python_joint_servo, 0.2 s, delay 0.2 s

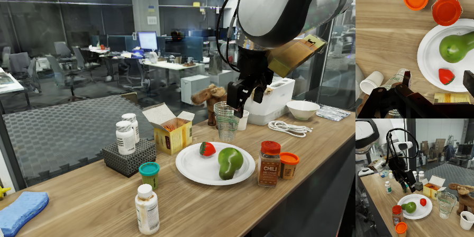R joints 89 25 -93 -138 16 147 -8, 528 -83 181, 17 -27 -95, 15 96 -25, 71. Camera 289 432 376, 63 -68 -37, -74 -67 -4
arm.servo_j([1.553, 0.440, -1.619, -2.415, 0.284, 2.570, -0.139])
arm.gripper.move(0.071)

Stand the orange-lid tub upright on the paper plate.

arm.servo_j([1.596, 0.414, -1.647, -2.451, 0.271, 2.588, -0.151])
